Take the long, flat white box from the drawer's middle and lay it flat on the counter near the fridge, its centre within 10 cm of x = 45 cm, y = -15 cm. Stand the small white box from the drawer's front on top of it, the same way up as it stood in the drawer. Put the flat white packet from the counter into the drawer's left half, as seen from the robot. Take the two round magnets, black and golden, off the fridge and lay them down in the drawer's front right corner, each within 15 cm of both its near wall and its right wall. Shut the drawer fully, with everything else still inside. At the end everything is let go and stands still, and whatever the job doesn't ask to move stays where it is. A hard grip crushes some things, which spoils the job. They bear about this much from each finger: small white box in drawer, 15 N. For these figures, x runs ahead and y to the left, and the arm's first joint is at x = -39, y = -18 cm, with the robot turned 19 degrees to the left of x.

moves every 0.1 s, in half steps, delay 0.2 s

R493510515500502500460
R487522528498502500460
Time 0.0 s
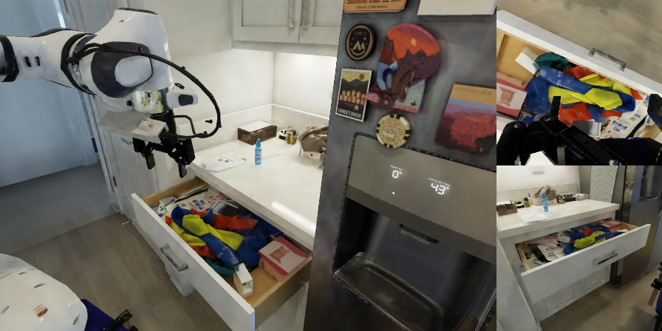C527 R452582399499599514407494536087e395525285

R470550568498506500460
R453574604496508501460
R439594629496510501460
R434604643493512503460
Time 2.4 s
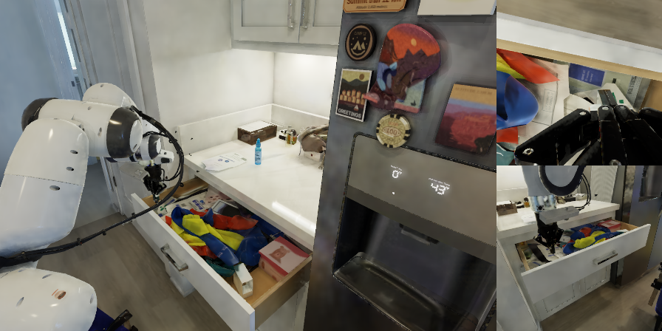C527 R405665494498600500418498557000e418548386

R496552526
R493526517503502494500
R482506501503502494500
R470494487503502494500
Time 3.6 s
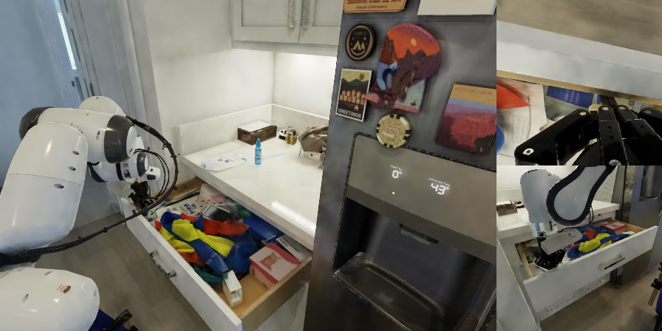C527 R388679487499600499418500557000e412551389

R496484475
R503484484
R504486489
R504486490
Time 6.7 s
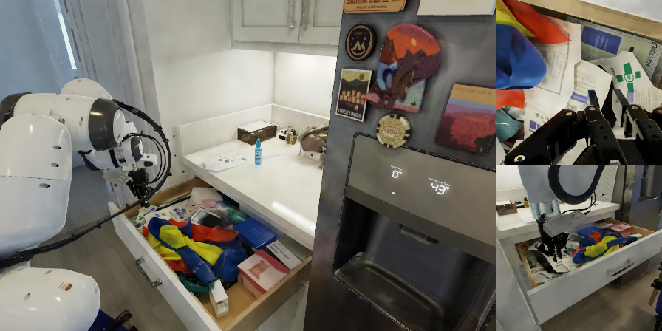C527 R403664486513599498415512552030e411544383

R668532527476464465538
R663532531475464467528
R645528530479468470520
R629524527478470474511
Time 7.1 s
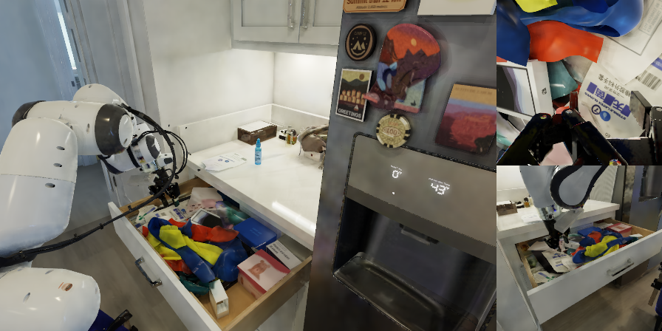C527 R429667489533594494412533535064e413549387

R606518523481476478500
R588514519483480483500
R562510515486484487500
R545506510487488492500
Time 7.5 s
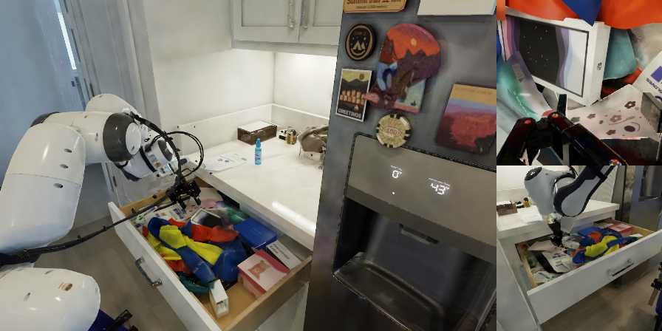C527 R447670492546589493414546523076e415554390

R527504507489492496500
R518502503490496498500
R512502502490496498500
R510502500490496498500
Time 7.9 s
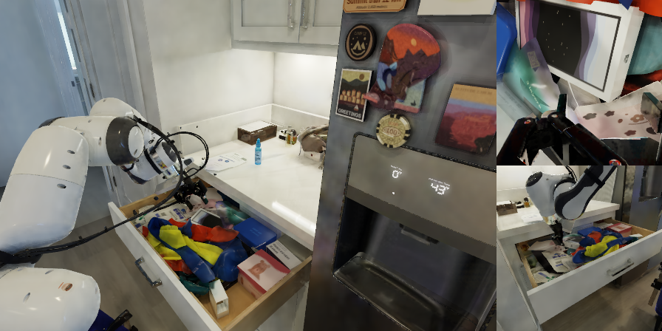C527 R451671493549587493415549519076e415556392

R510504500492498501500
R508504499492498501500
R506504501494498501500
R504504501
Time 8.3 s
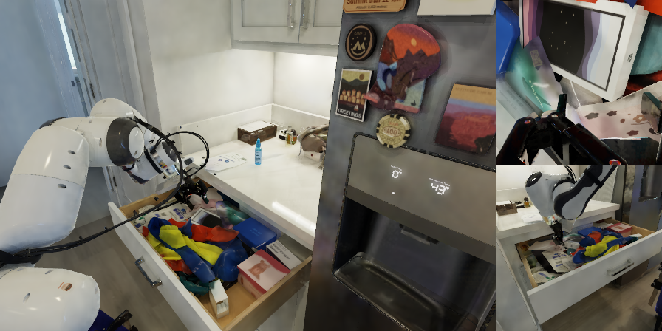C527 R452671493550586492415551517076e415557392

hold
hold
hold
hold
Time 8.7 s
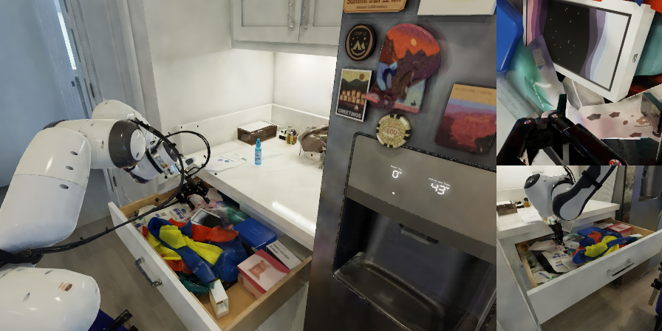C527 R453671493550586491415551515076e416559393

R496498499
R496498497
hold
hold
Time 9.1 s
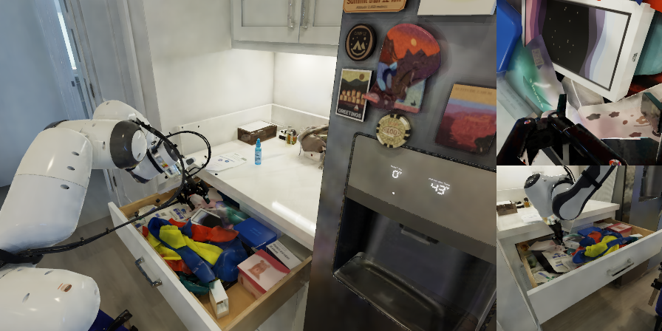C527 R453671493549586491415550515076e416559393

hold
R507510497
R513520498
R521534496
R527544497
R528550501
R528552505
R527546511
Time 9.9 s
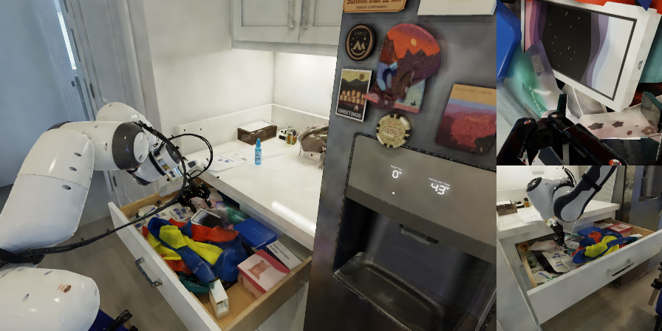C527 R455676491549586488415550516076e417560393

R524540514
R518530515505498497500
R514528513505498495500
R514518513501496480500
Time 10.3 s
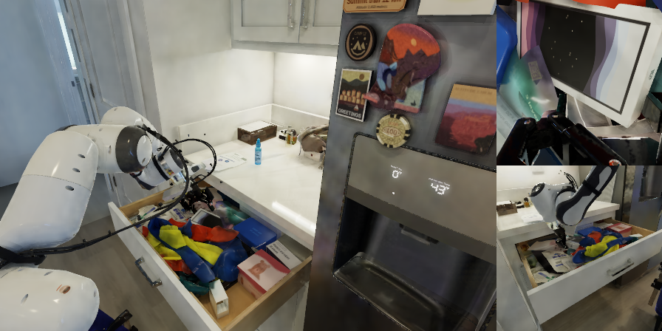C527 R457679491549587488415550516076e418562394

R514506513498496465500
R512496510496498453500
R506488509495500446500
R509476508496500444500
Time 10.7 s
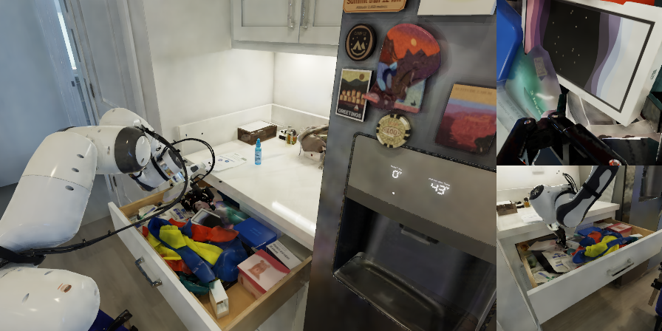C527 R459678491557581487420558513076e415564395

R513464508496500444500
R516464511496500451500
R518464513499500457500
R513472517502500468460
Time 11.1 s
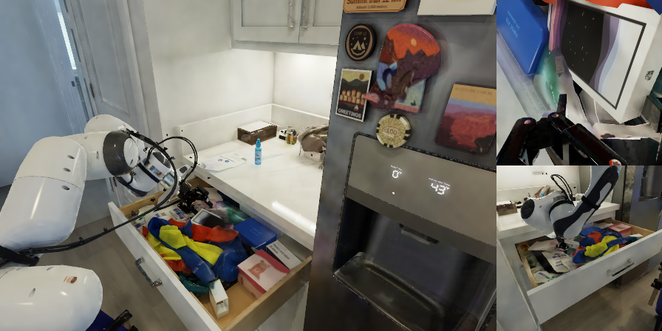C527 R458674490575564484436576509076e407569397

R507480517504500476460
R501484516505500483460
R497488516506500487460
R498488514506500487460
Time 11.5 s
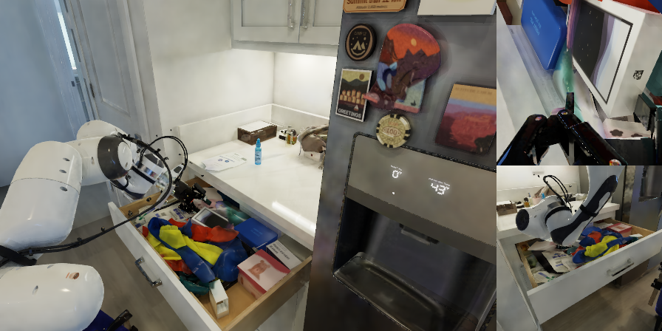C527 R458672491581557483444582507053e403573398

R500490512506500489460
R498480510506500489465
R496470511506500491472
R483444513506498491473
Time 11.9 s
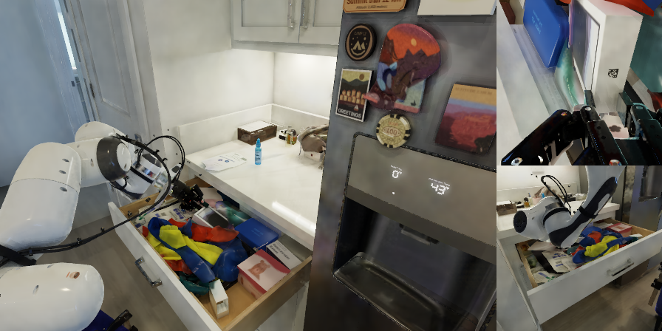C527 R457671491581556483445583508027e402574398

R473418516506498491473
R454386516504494489490
R442362516502492488490
R441360514500490490490
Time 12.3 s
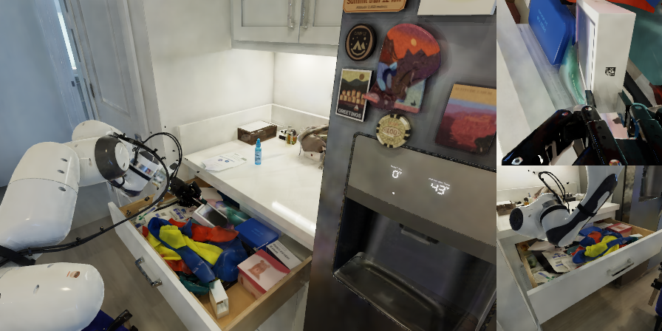C527 R454665493582555483446584509026e400572397

R445368511500490490490
R462398508500492490490
R479426502499492492490
R494456501499494492490
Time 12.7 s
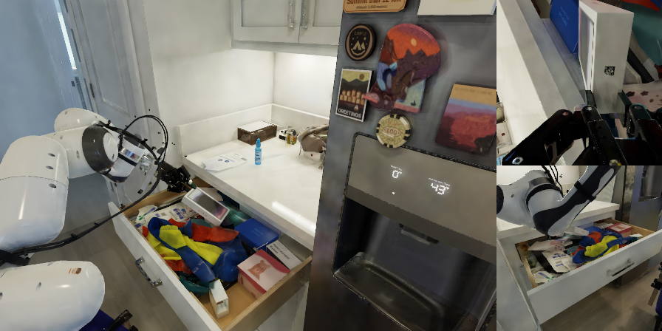C527 R444647495584553486448585508025e396566395

R504472499499496494490
R509480497497496493490
R508482499499496494490
R506482499499496494490
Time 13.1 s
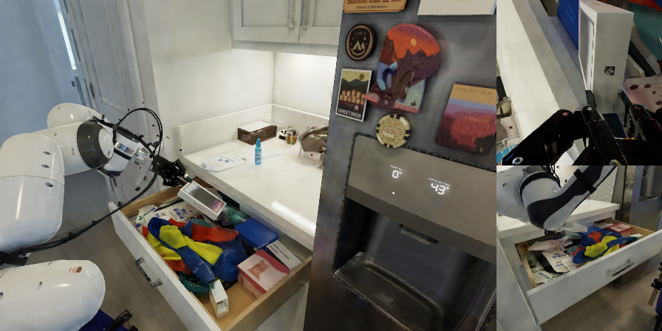C527 R442644496584552487448585508025e395563394

R506482499499496494490
R504484499499496494490
R502488498
R499492496
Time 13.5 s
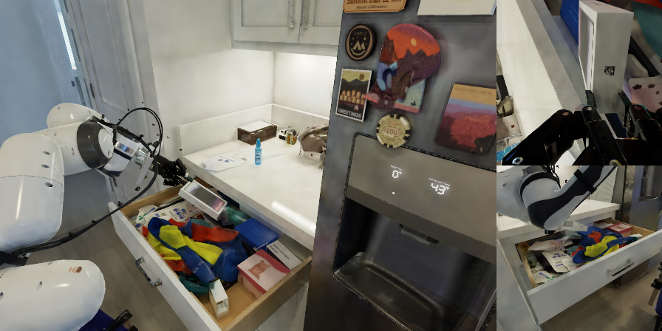C527 R443643496585551487450586507025e395563394

R499496496
hold
hold
hold
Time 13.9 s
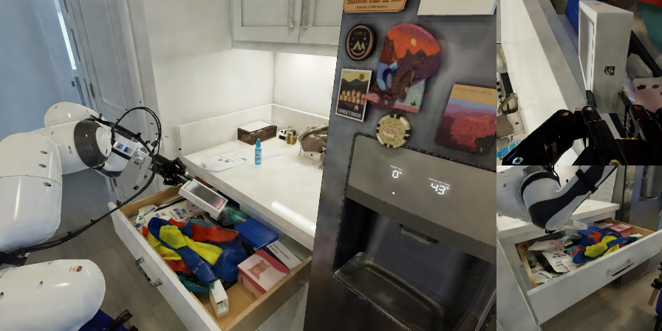C527 R443641495586549488451587506025e394562393

R501502504
R499504504
R499504504
R499504504
R499504504
R499504504
R512488500500498498490
R525472496501498496490
R557430486500494490490
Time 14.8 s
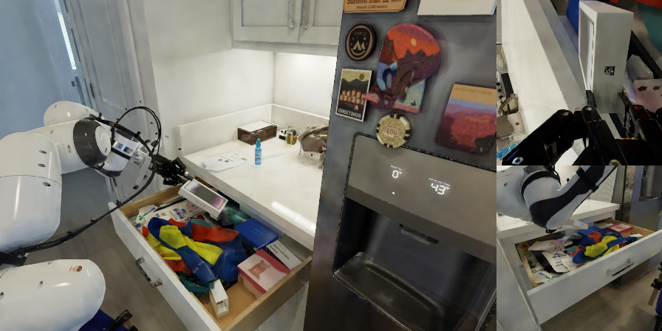C527 R443641495586549488451587506025e394561392

R584396474498492486490
R608384462499488484490
R622386452497488485490
R641418450496486489490
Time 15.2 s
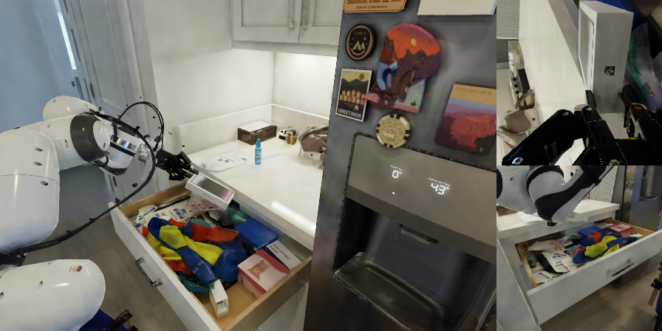C527 R454629494591541491459591505026e397555389

R652450445495488495490
R666484448496488499490
R673504449496488501490
R675514453498486502490
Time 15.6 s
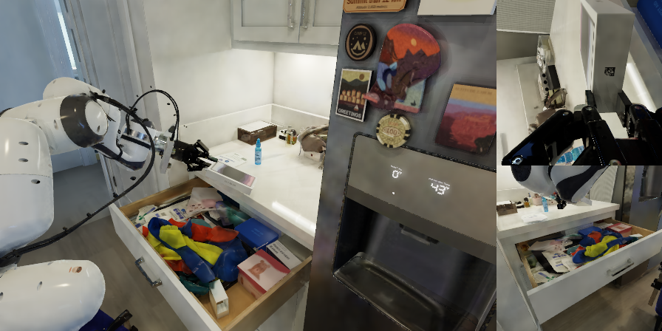C527 R477618488594535495465594503025e403545383

R674516455500488502490
R672514459502488500490
R669510463504488501490
R664510468504490501490
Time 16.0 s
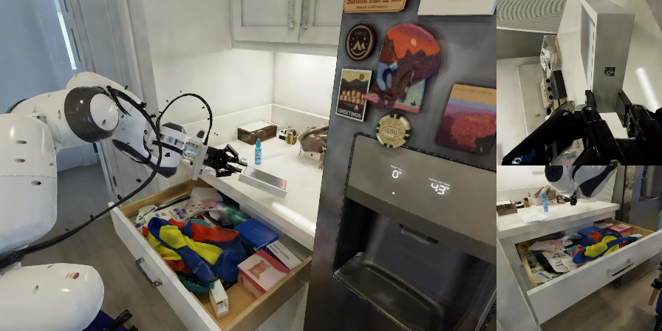C527 R506620481594534500466594498025e413541380

R661510471504490499490
R628522486504494499490
R597538501504496499490
R566550518507498497490
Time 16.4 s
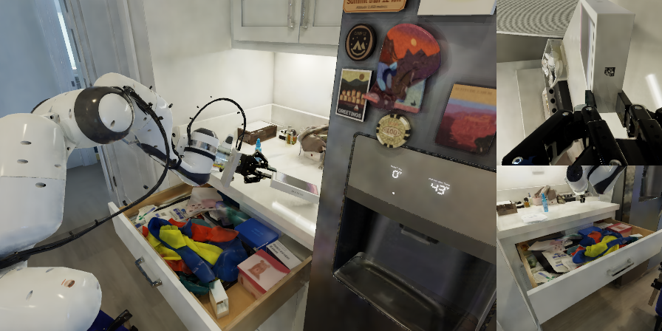C527 R531622473594535505465594495025e421541380

R551554533507498495490
R536540537506498499514
R528526535506498503508
R523520532505500515508
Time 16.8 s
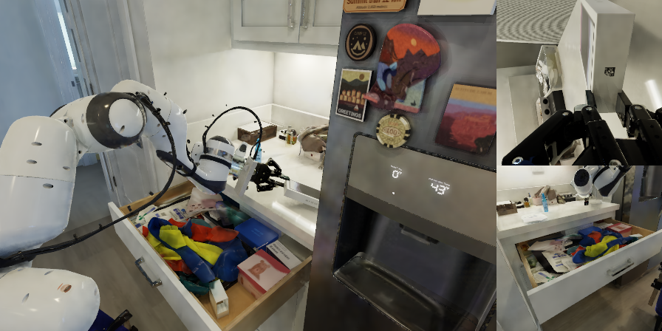C527 R538630472593536505464593495025e426544381

R519522528505500529500
R518530524501500541506
R517534519500500547506
R517534517500500547500
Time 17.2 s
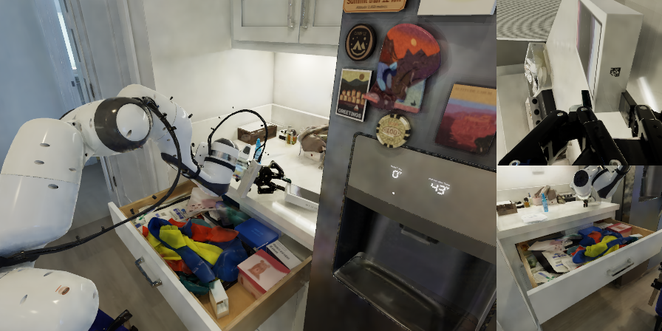C527 R539634474589546506455589495035e430546382

R513534517500500545500
R501522516500500533505
R487512516502500521505
R477504514502500511500
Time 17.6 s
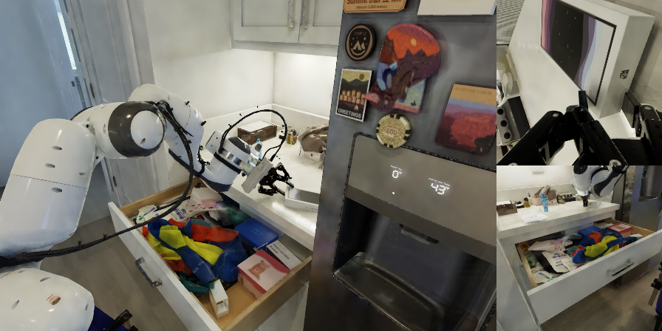C527 R540639474579562504439579494040e435546380

R471502513503500507500
R478502508503502507500
R486504502501502506500
R490504498501504504500
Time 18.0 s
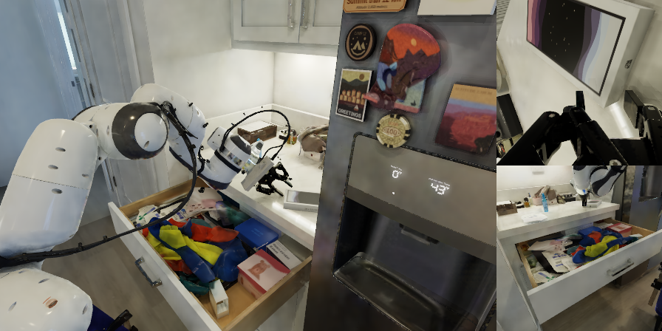C527 R538639476576565506435576494045e437546379

R492504497
R492504497
R492504497
R494504497
R496502497
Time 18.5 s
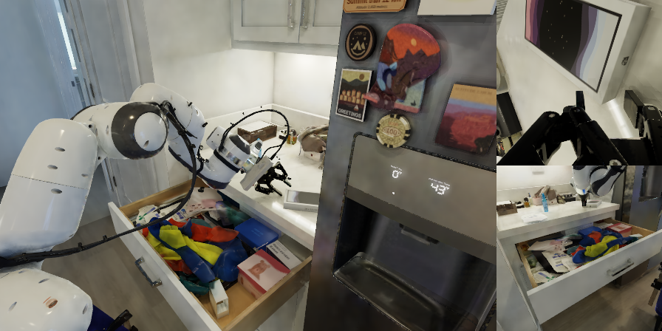C527 R537639476575566506435575494045e437546379

hold
hold
hold
hold
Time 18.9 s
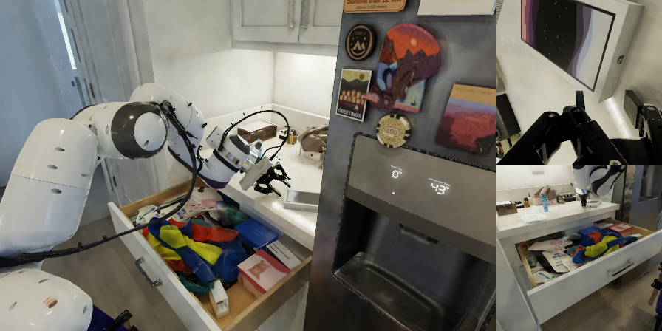C527 R536639476574567506434575496045e437546379

hold
hold
hold
R492490501
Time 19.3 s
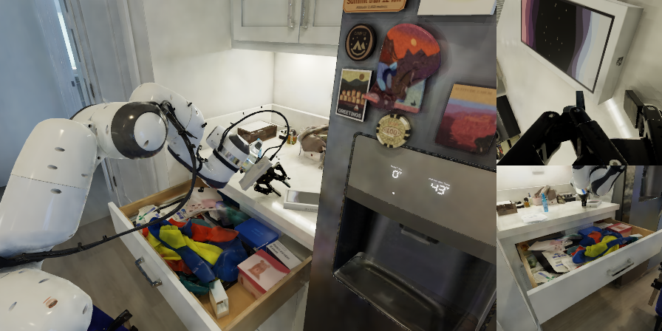C527 R536639475574567505434575495045e436546379

R482480499
R454456494500498502500
R431436486
R415436453502492514500
R404444420504488525500
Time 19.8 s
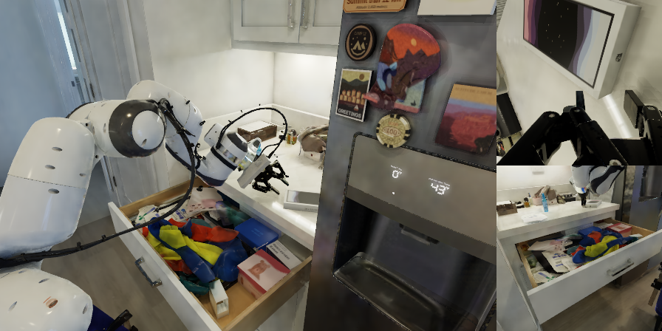C527 R533635476574567505433574495045e435542376

R406464374505480540500
R407480346509474550500
R408494328512470557500
R407498321514468557500
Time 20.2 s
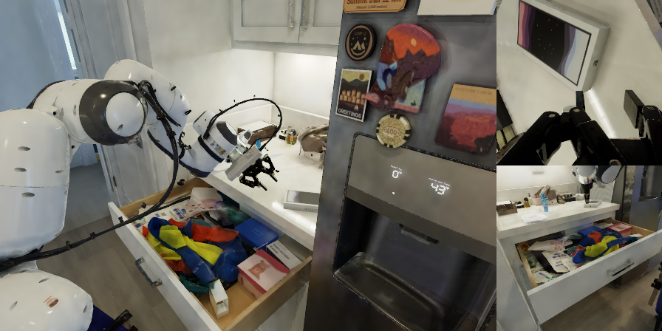C527 R520629464562578510423563490045e431530362

R407506325515468553500
R406512331516470547500
R413524338515472543500
R418532341515476539500
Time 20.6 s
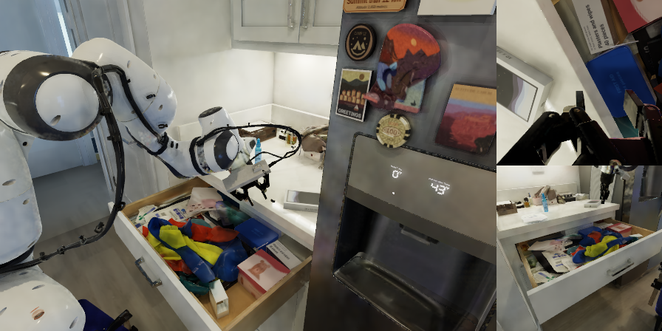C527 R507632438531593520409535480045e426519341

R430544346515478533500
R436554345511480532500
R437560349509482532500
R438562357509484532500
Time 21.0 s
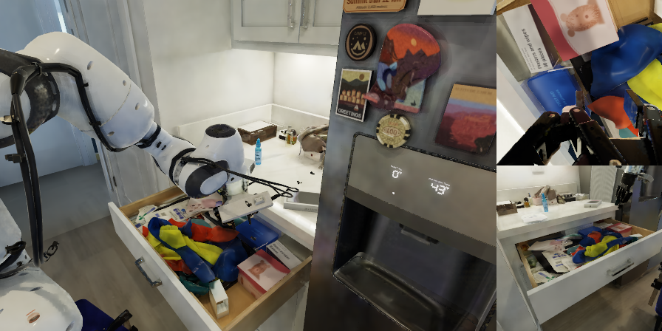C527 R494640414507596527406515469045e420516327

R447570385510488526507
R455580407509490520507
R472590440506494509505
R486600463
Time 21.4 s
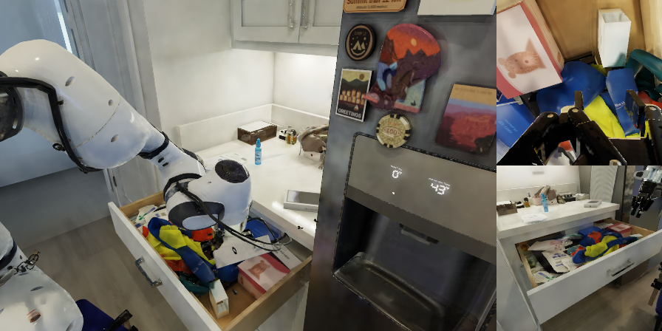C527 R483652394488595530408501461052e420515321

R507586481
R523574486495504493500
R534550490494504491500
R542528493494504491500
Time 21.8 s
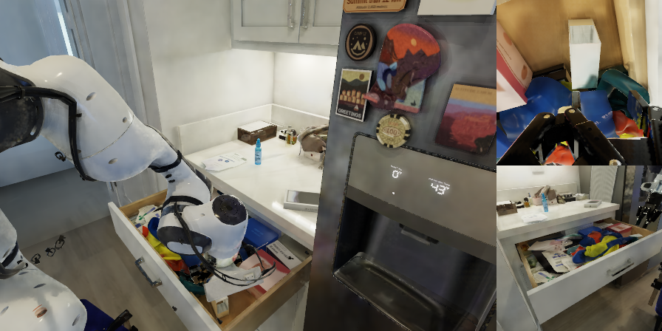C527 R475664390482592534409497459052e423516325

R549510496496506489500
R551502499498506489500
R549500500498506489500
R547502500498506489500
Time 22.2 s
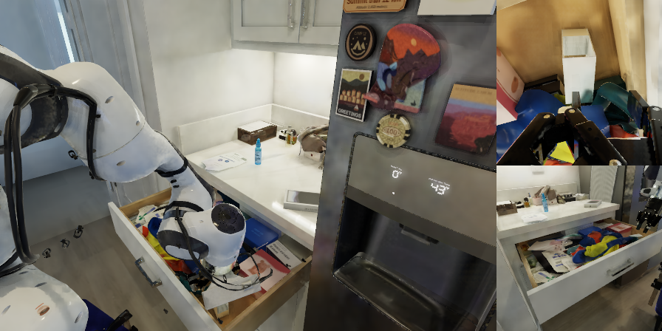C527 R475667389482593532409497458052e425517330

R536502500497506491500
R524504500497504495500
R513504498
R504504499
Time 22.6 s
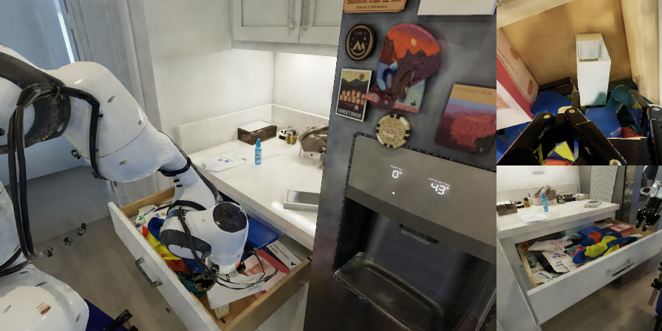C527 R480667389486594532408500460052e426517330

hold
hold
hold
R498496502
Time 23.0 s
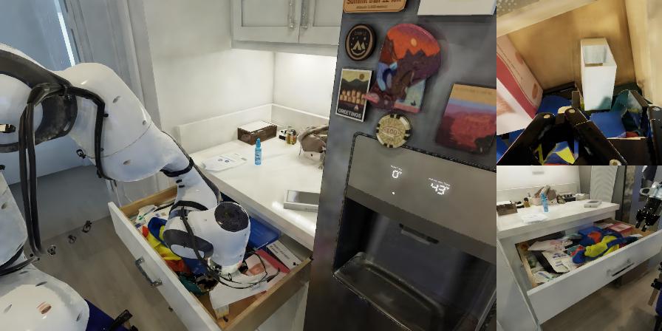C527 R481668389487594531408500460052e426517332

R498496502
R498496502
R498496502
R498496502
R498496502
R497506506
R494514509500496500500
R494530513
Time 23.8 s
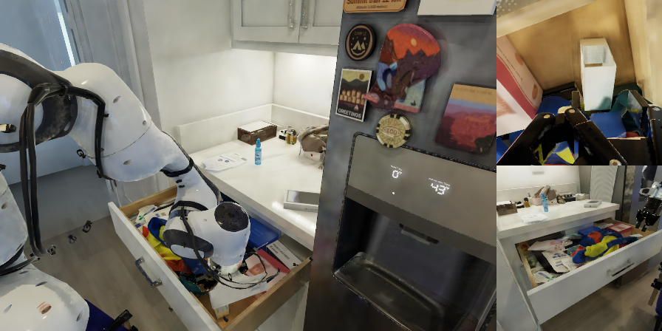C527 R481668389487594531408500461052e426517332

R493544515500494500500
R496556513498492498500
R500562512496492497500
R502564513496494497500
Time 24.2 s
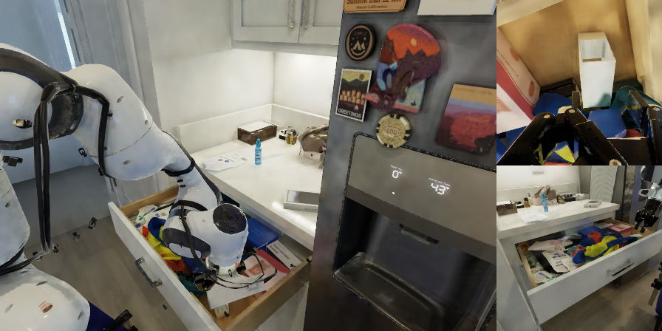C527 R479670391486593533408500461052e427518336

R502564513496494497500
R505550509496494497500
R508538503496494497500
R508524501499494496500
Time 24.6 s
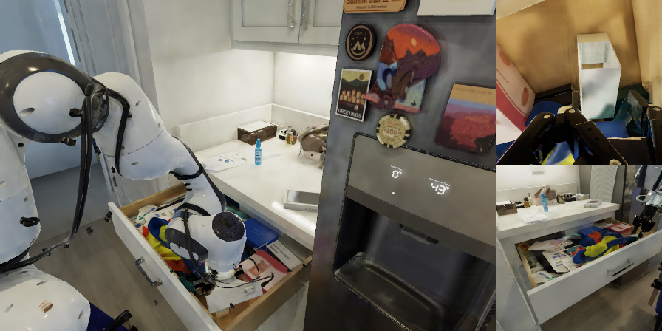C527 R478677393485594532408499461052e430521344

R508514499501494496500
R506510499
R504510499
R505510497500498498486
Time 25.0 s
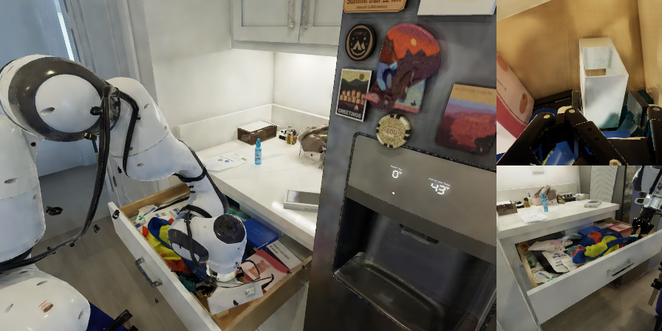C527 R478679394486594531408499460052e431522348

R503508496500498500486
R503506496500500500489
R504502499
hold
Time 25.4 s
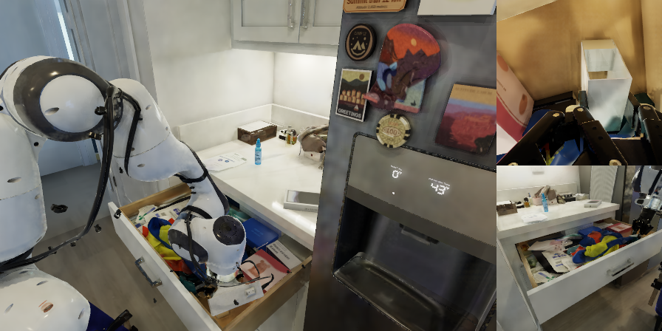C527 R478680394486594531409500459038e431523349

hold
hold
hold
hold
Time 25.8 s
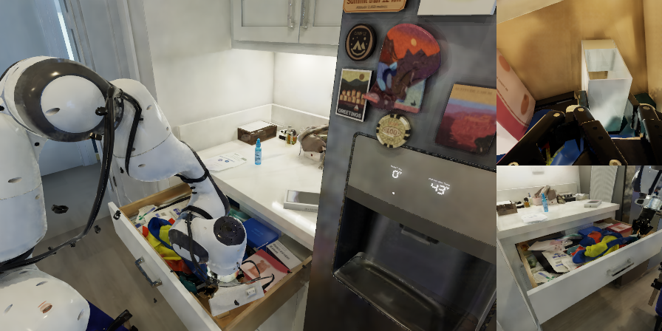C527 R479680394486594532409500459038e431523349

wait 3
R498488498
R498476498
R498466498
R498458498
R496458501
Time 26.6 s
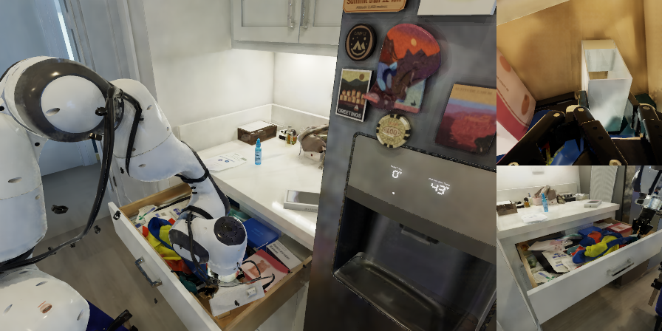C527 R479680393486594531409500458038e431522348

R491462503
R487468502
R484474497
R484476497
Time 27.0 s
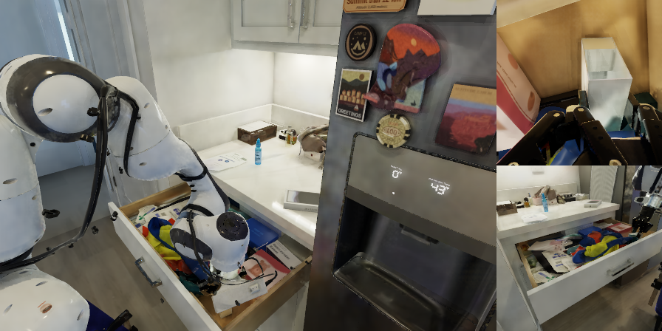C527 R481678394487594531409501458038e431522347

R484476497
R488476500
R489480502
R493486505
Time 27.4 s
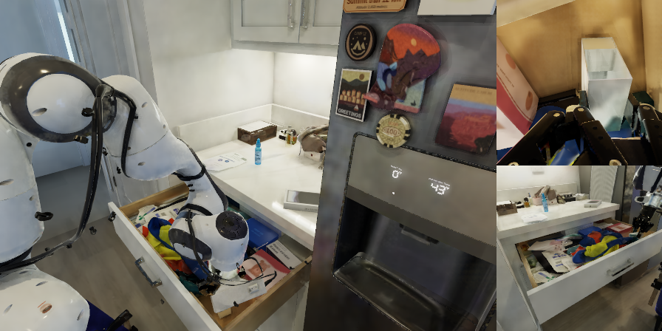C527 R480676393486594530409500458038e430521345

R495494503
R497500504
R500506502
R502506502
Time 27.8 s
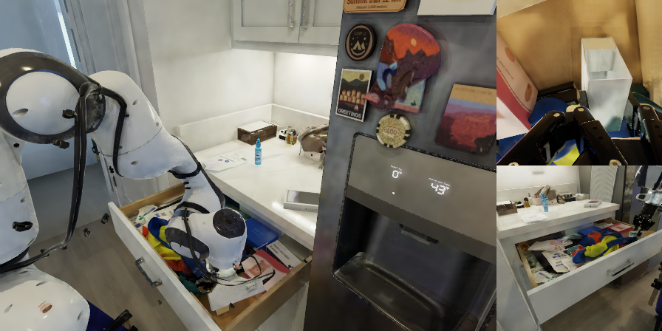C527 R478674393486594532409500459038e429520342

R502506500
R504506499
R504506499
R504506499
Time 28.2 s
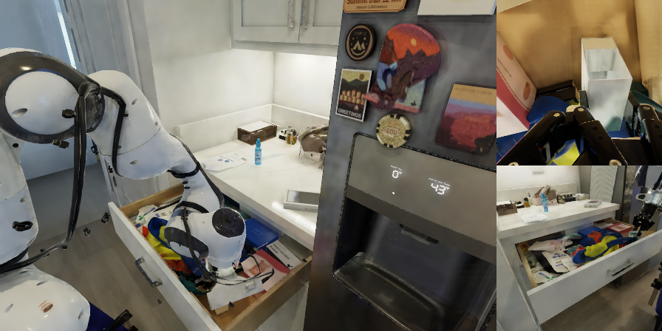C527 R478674393486594532409500459038e429520342

R504506501
R504506501
R504504503
R505502505
R505500505
R503498505
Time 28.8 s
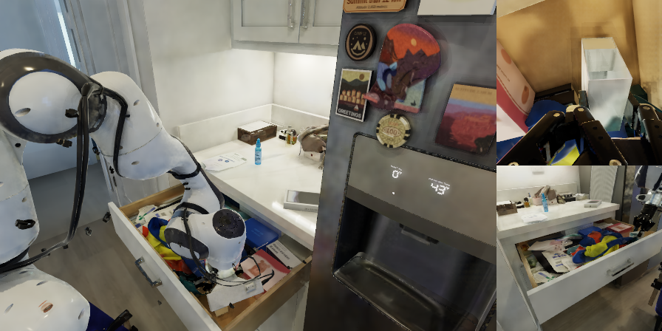C527 R478675393486594531409500459038e429520342

hold
hold
hold
hold
